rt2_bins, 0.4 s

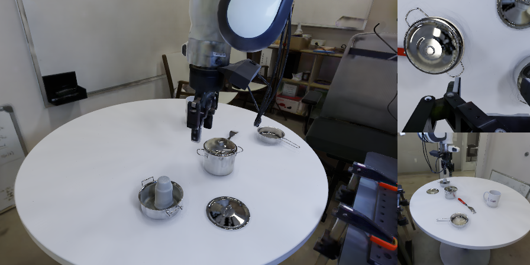R 527 122 145, 2 0 -100, -27 96 -1, 75. Camera 228 539 414, 53 -71 -46, -79 -61 5

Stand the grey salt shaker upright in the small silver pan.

0 130 166 123 128 128 139 41
